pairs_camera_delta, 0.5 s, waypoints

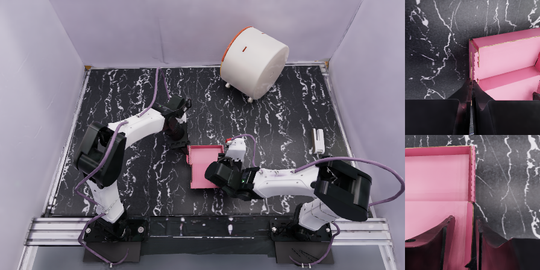R 79 113 986, -8 -41 91, 99 4 11, 27. L -62 57 1029, 29 36 89, 95 -18 -25, 1. Camera 966, -1 -51 -86

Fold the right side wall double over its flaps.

R: position x=+2 y=+0 z=+2 rotation rx=+0.4 ry=+0.4 rz=+0.0 grip=+1 | L: position x=+0 y=+0 z=+0 grip=-1
